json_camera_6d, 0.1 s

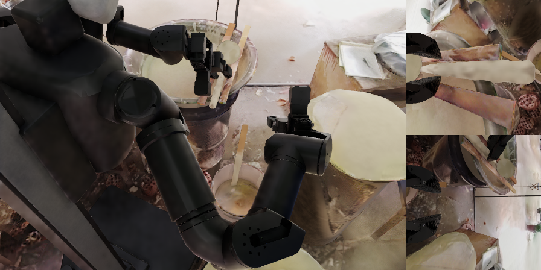R 253 -53 1001, 5 -27 96, 100 2 -5, 41. L 73 -218 1164, 34 17 92, -94 -2 35, 33. Camera 1741, 0 -61 -79
{"right": {"position": [0.253, -0.053, 1.001], "rotation": [0.009, -0.963, -0.271, 0.999, 0.023, -0.047], "gripper": 0.041}, "left": {"position": [0.073, -0.218, 1.164], "rotation": [-0.077, 0.985, -0.155, -0.936, -0.018, 0.352], "gripper": 0.033}}

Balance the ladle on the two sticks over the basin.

{"right": {"position": [0.253, -0.053, 1.001], "rotation": [0.009, -0.962, -0.272, 0.999, 0.022, -0.047], "gripper": 0.042}, "left": {"position": [0.072, -0.219, 1.164], "rotation": [-0.076, 0.985, -0.156, -0.938, -0.018, 0.346], "gripper": 0.034}}
